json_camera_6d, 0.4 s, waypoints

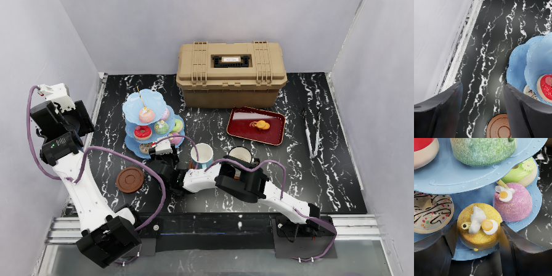R -171 41 1028, -18 -76 63, 98 -19 6, 47. L -409 -52 812, -26 -47 84, 95 -29 13, 49. Camera 947, -3 -51 -86
{"right": {"position": [-0.171, 0.041, 1.028], "rotation": [-0.078, -0.624, -0.778, 0.980, -0.192, 0.055], "gripper": 0.047}, "left": {"position": [-0.409, -0.052, 0.812], "rotation": [-0.178, -0.834, -0.523, 0.949, -0.285, 0.132], "gripper": 0.049}}

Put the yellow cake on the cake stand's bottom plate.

{"right": {"position": [-0.171, 0.041, 1.029], "rotation": [-0.078, -0.625, -0.776, 0.980, -0.193, 0.056], "gripper": 0.061}, "left": {"position": [-0.409, -0.052, 0.812], "rotation": [-0.177, -0.833, -0.524, 0.950, -0.285, 0.131], "gripper": 0.050}}
